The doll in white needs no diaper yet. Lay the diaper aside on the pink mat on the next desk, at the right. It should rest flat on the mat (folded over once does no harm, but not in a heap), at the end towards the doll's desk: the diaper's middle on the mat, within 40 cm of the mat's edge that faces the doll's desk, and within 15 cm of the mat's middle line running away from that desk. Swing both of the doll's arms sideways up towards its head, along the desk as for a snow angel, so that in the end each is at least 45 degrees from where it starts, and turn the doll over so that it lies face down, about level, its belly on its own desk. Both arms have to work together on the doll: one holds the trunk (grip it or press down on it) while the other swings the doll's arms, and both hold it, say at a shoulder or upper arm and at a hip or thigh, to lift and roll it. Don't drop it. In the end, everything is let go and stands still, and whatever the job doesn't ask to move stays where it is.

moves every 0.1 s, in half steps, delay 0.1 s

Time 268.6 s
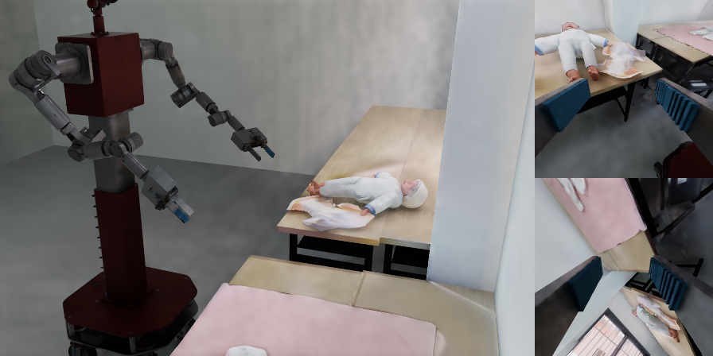C520 R437668628572564473472563572052e334632690 L498675807559546434426498433074e405613892 E500543

R497502499539536485500e502498506 L516486503496512495500
R498502501532530488500e492504495 L511490500496510495500
R495504498529526491500 L511490502496508495500
R497504499528524489500 L511490502499508496500
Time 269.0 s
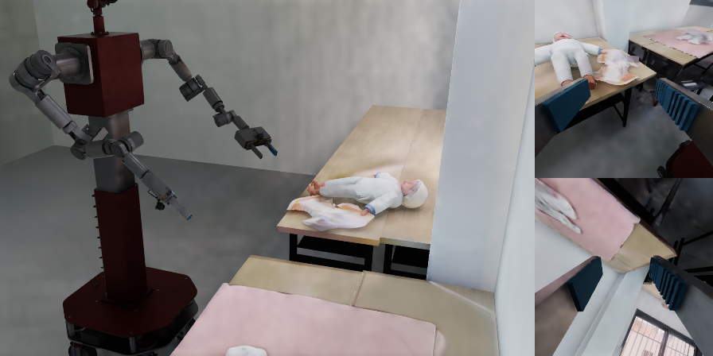C520 R437667628572564473497542591052e335631692 L501673806555541427421498439074e415605893 E500543

R497502499526524490500 L511490502499506496500
R496502500525522493500e490504491 L511490502497506497500
R497502499521520492500e482510481 L510494503497506497500
R494506496517518494500 L510494503499506496500
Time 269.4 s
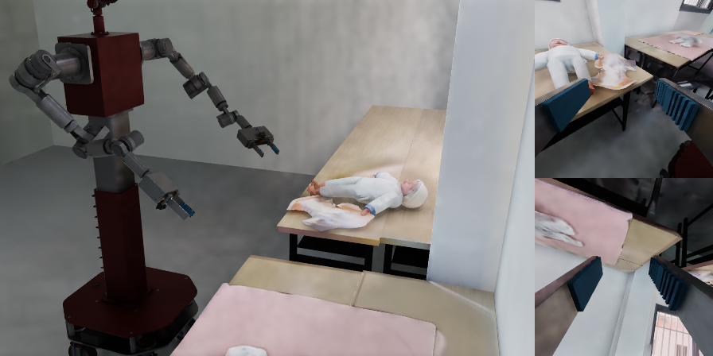C520 R437667628572563473515524596052e336630693 L502671806552538423417499444074e419602892 E500543

R495504498516514496500 L505496502
R497502499514512497500 L505496502499502498500
R497504499513512495500e483508483 L508496503499504498500
R497504499515512494500e476512477 L508496505499504498500
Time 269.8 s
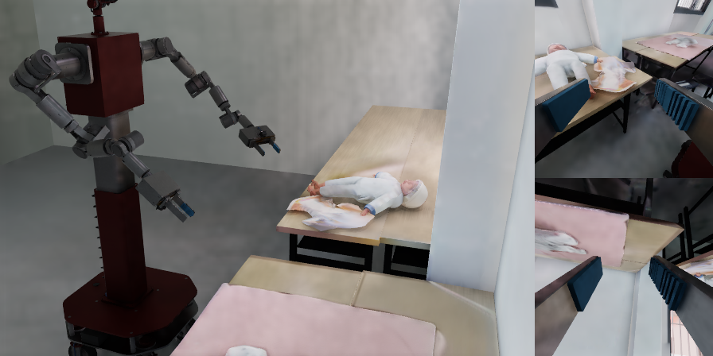C520 R438667628572563473526511596052e336630693 L503670806550536421416500447074e421602890 E500543

R496504500513512495500 L508496503499504498500e497508493
R495502498513514495500 L508496503499504498500e495512493
R497502499516514496500e489504487 L508496503
R497502499516514496500e486508480 L505496502497502499500
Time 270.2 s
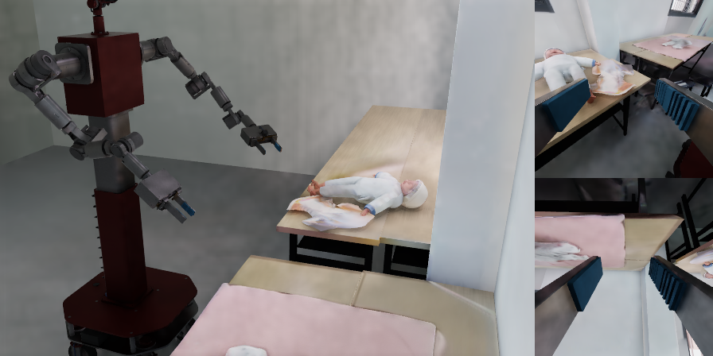C520 R438667628573563473535499594052e334631691 L504669806548535419414501449074e422602888 E500543

R497502499513512495500 L505496502497504499500
R497506497513514495500 L508496504499504498500
R497504499513514495500 L508496504499504498500
R498502501511510496500e483508477 L506498504
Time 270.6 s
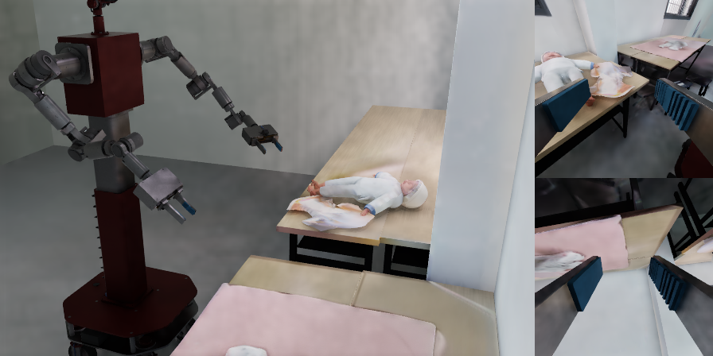C520 R437668628572564473544488589052e333632689 L505667805545532417412501453074e423602887 E500543

R497502499506504500500e479510472 L506498504e495510498
R493502494 L504500505e491510499
R495504498 L505500507
R497502499 L502502506
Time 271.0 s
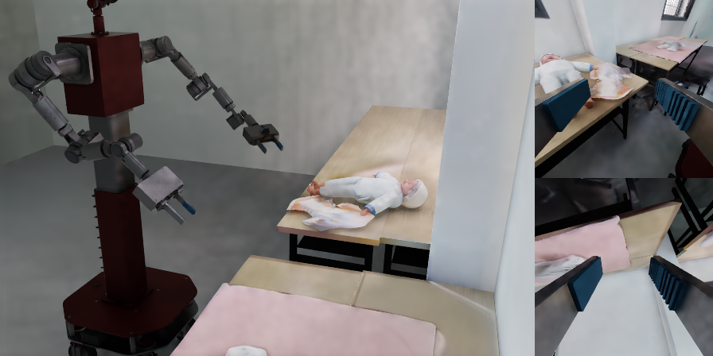C520 R437668627572564473546485588052e332633687 L506667805544532416411501454074e423603886 E500543

R497502499 L502502506
L501502504
hold
hold
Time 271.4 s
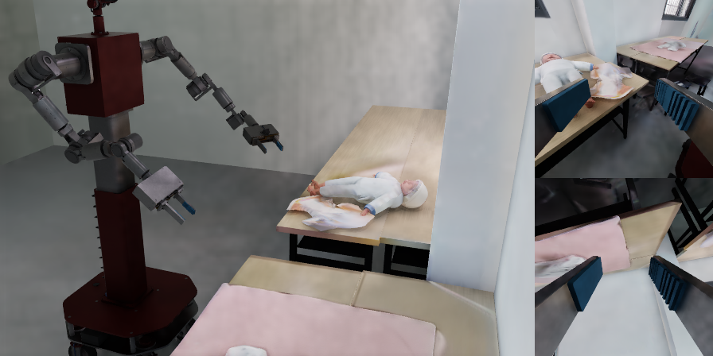C520 R437668627572564473546485588052e332633687 L506667805545532417412501453074e423603886 E500543

B505502500
B509505500
B513507500
B516509500
B516509501
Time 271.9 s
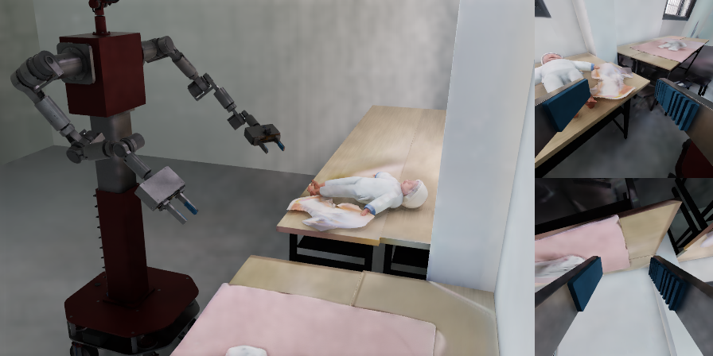C520 R440668628572564473546486588052e334633687 L509667806545532417412501453074e426603886 E500543

B516509501
B516509500
B516509500
B516510500
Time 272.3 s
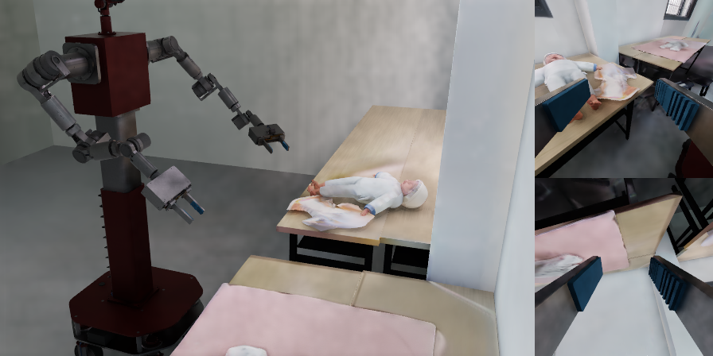C520 R445668628572564473546486588052e339633688 L514667806545532417412501453074e431603887 E500543

B516510501
B516510501
B516509501
B516509500
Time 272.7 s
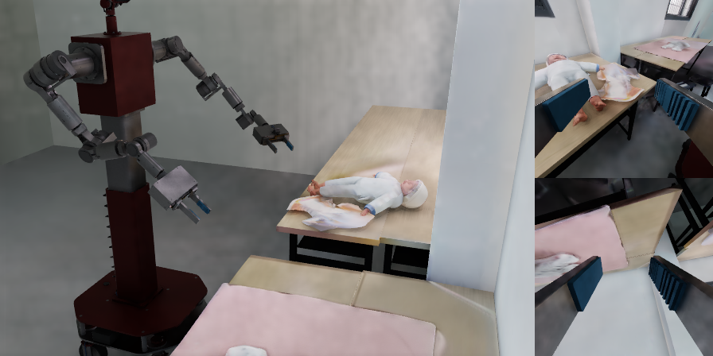C520 R450668629572564473546486588052e344633689 L519667807545532417412501453074e436603888 E500543

B516509500
B516509501
B516509501
B516509501
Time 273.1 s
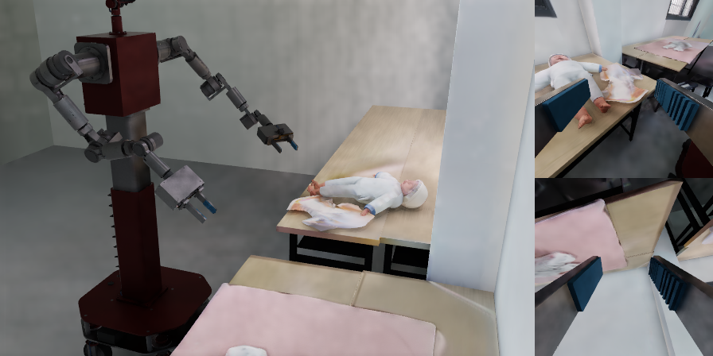C520 R455668630572564473546485588052e349633689 L524667808545532417412501453074e441603888 E500543

B516509501
B516509500
B516509500
B516509500
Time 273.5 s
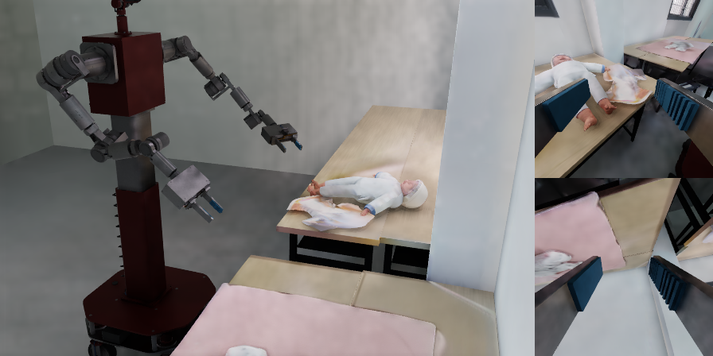C520 R460668631572564473545486588052e354633690 L528667809545532417412501453074e445603889 E500543

B517509501
B517510501
B516510501
B516510501
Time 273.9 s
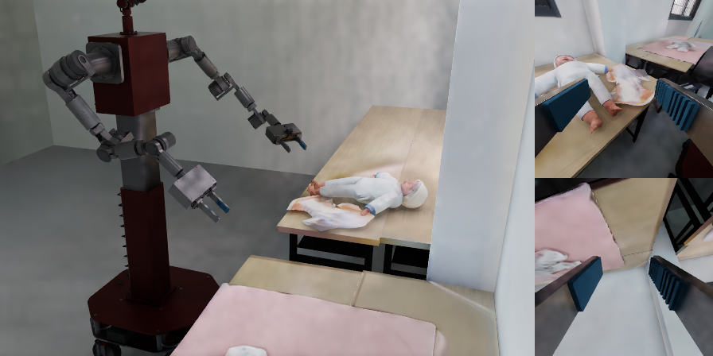C520 R465668632572564474545485588052e360633691 L534667810545532417412501453074e450603890 E500543

B516509500
B516509500
B516509501
B516509501
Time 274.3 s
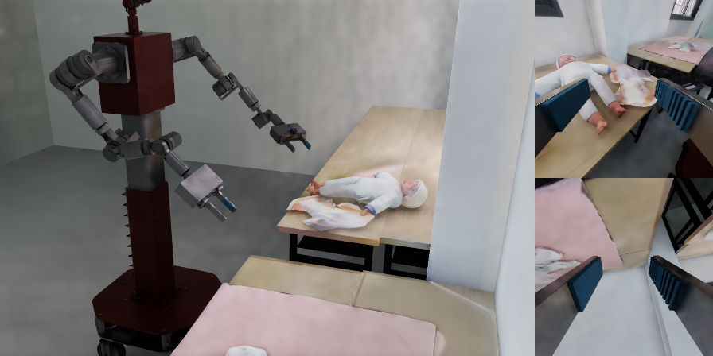C520 R470668632572564474545485588052e365633691 L538667811545532417412501453074e455603891 E500543

B516509501
B516509501
B516509500
B516509500
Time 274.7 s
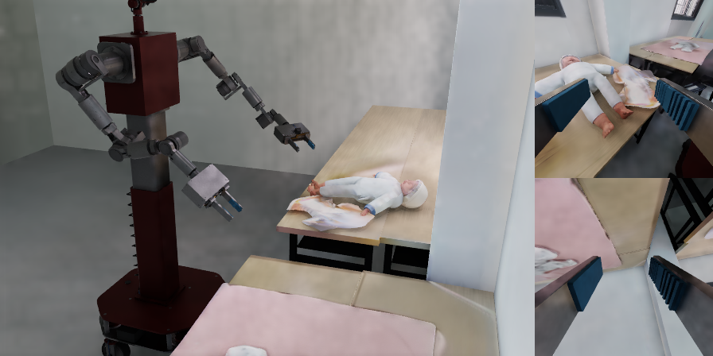C520 R475668633572564474545486588052e370633692 L543667812545532417412501452074e460603892 E500543

B516509501
B516509501
B516509500
B516509500
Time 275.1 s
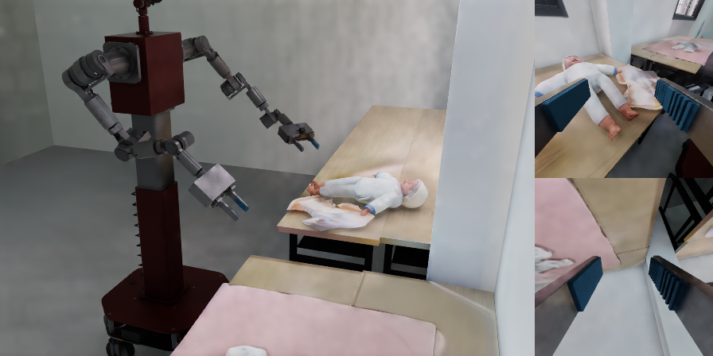C520 R480668634572564474545486588052e374633693 L548667812546532417412501452074e464603892 E500543

B516510501
B516510501
B517510501
B517509501
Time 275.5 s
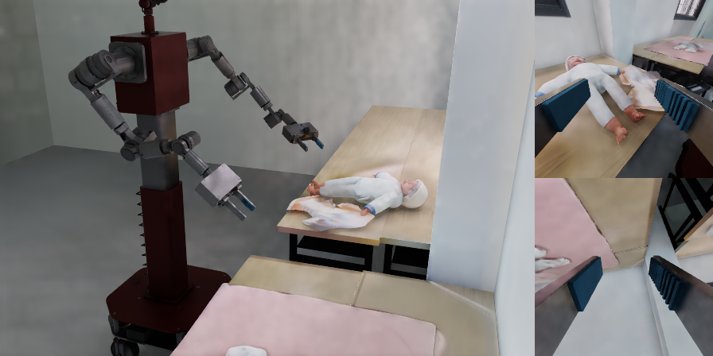C520 R485668635572564474545486588052e380633694 L553667814546532417412501452074e470603893 E500543

B517509500
B516509500
B516509501
B516509501
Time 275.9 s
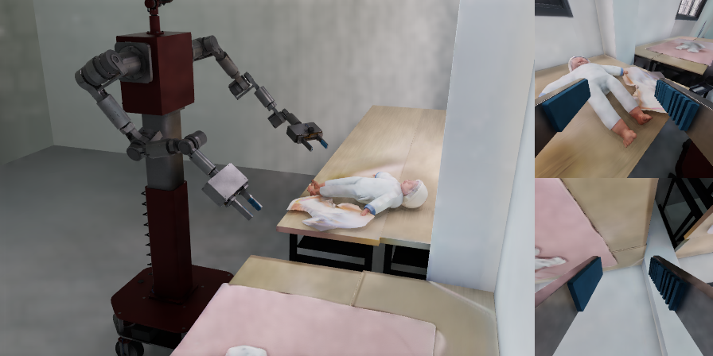C520 R491668636572564474545486588052e385633694 L558667814546532417412501452074e474603894 E500543

B516509501
B516509501
B516509500
B516509500
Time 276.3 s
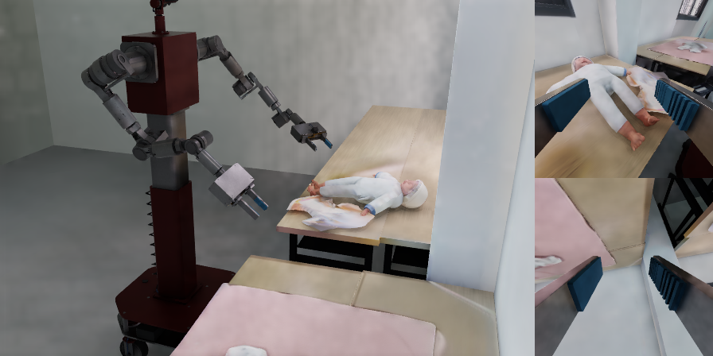C520 R496668637572564474545486588052e390633695 L563667815546532417412501452074e479603895 E500543

B516509501
B516510501
B516510501
B516510500
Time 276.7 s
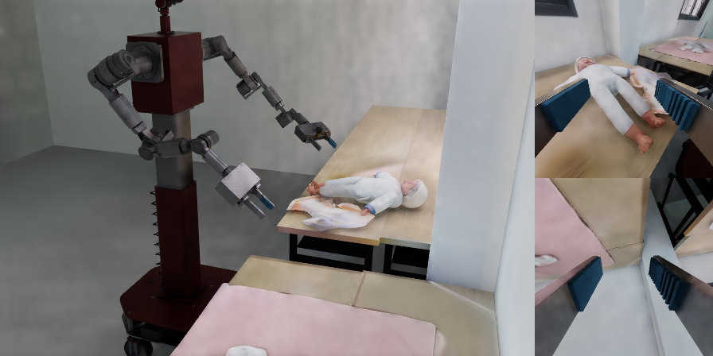C520 R501668638572564474545485588052e395633696 L568667816546532417412501452074e484603896 E500543

B516509500
B516509501
B516509501
B516509501
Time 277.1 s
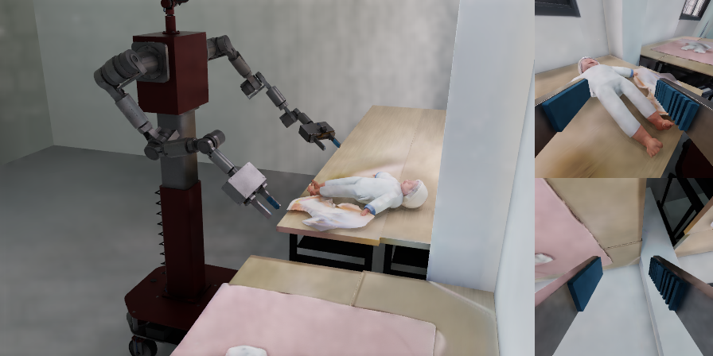C520 R506668639572564474544485588052e400633697 L573667817546532417412501452074e489603897 E500543

B516509500
B516509500
B516509501
B516509501
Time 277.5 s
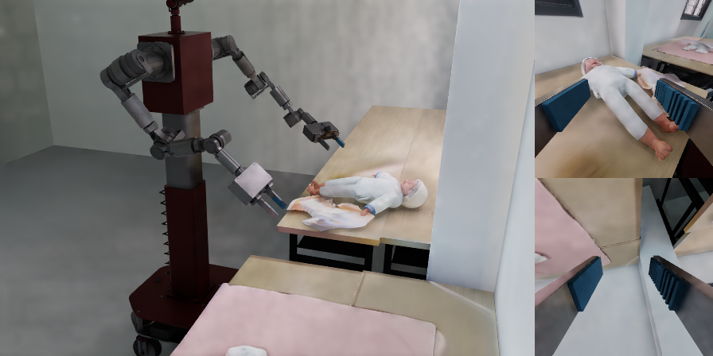C520 R511668639572564474544485588052e405633697 L578667818546532417412501452074e494603898 E500543

B516509501
B516509501
B517509500
B517509500
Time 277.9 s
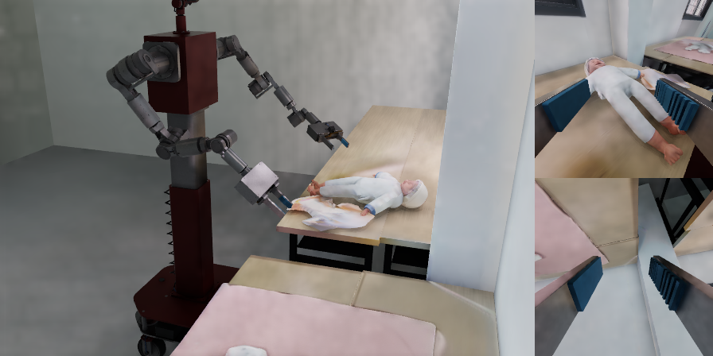C520 R516668640572564474544485589052e410633698 L582667819546532417413501452074e498603899 E500543

B517510501
B516510501
B516510500
B516509501
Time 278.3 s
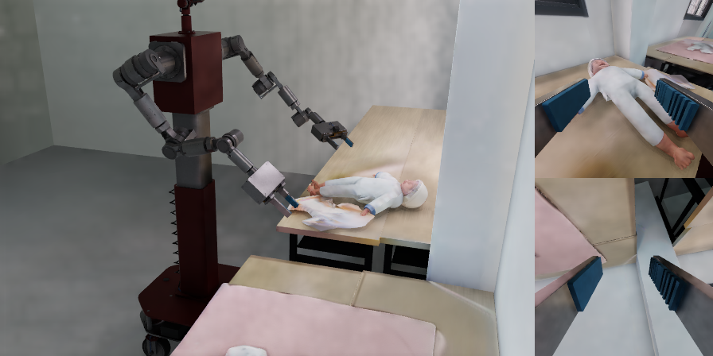C520 R521668641572564474544486589052e415633699 L588667820546532417413501452074e503603899 E500543

B516509501
B516509501
B516509500
B516509500
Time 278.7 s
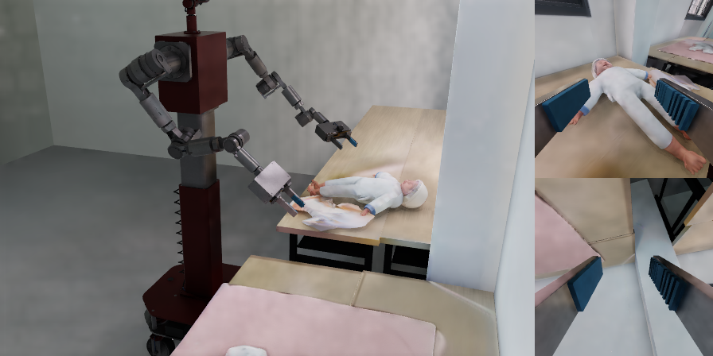C520 R527668642572564475544485589052e420633700 L592667821546532417413501451074e508603900 E500543

B516509501
B516509501
B516509501
B516509501
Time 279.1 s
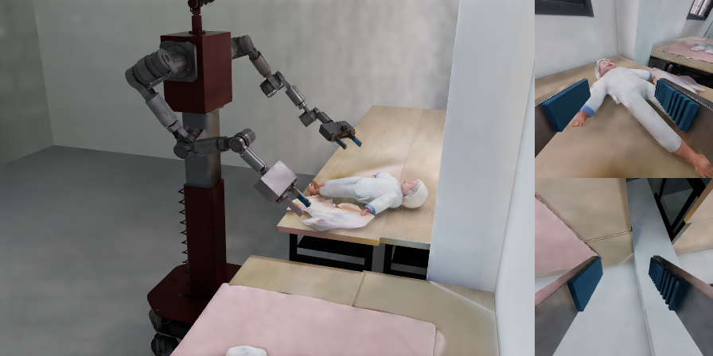C520 R532668643572564475544486589052e425633700 L597667822547532418413501451074e513603901 E500543

B516509500
B516509500
B516509501
B516509501
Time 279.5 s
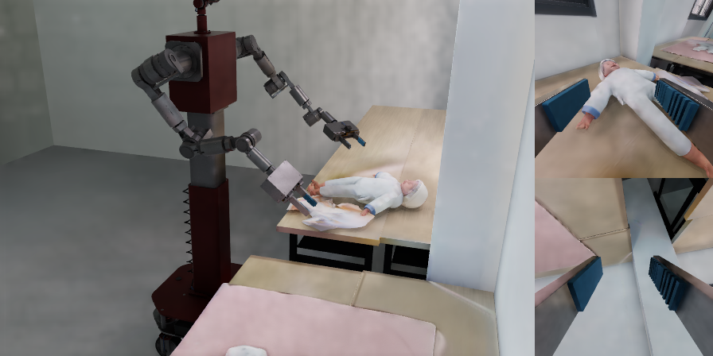C520 R536668644572564475544486589052e430633701 L602667823547532418413501451074e517603902 E500543

B516510501
B516510501
B516510500
B516509500
